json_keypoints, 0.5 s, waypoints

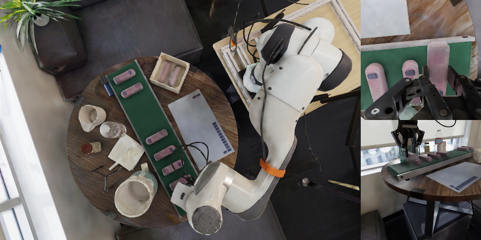R 550 308 105, 1 3 -100, 5 100 3, 30. Camera 510 96 963, -3 -7 -100, -89 45 0
{"arm": {"points": [548.2, 304.6, 225.1, 548.6, 283.2, 104.4, 551.1, 332.9, 105.9]}}

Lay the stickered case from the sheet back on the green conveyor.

{"arm": {"points": [588.6, 344.2, 199.3, 588.8, 333.9, 79.3, 588.1, 354.2, 79.3]}}
